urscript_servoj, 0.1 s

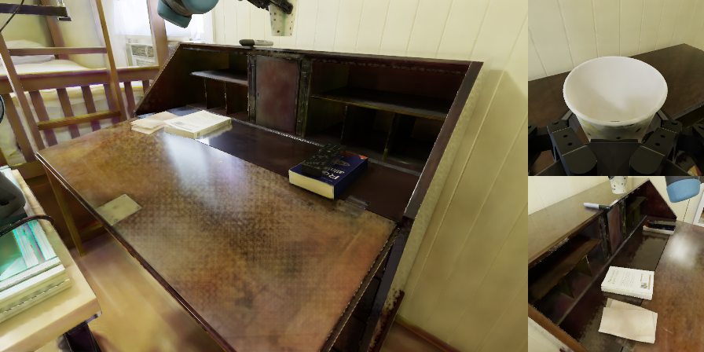R joints -198 -74 104 -185 -96 3, 718 -122 348, 82 -38 -42, -42 -91 0, 77. Camera 70 -665 294, 65 59 -47, 68 -73 2
servoj([-3.4578, -1.2968, 1.8140, -3.2217, -1.6765, 0.0524])
rq_move(24)

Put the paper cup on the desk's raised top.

servoj([-3.4509, -1.2565, 1.7739, -3.2175, -1.6827, 0.0556])
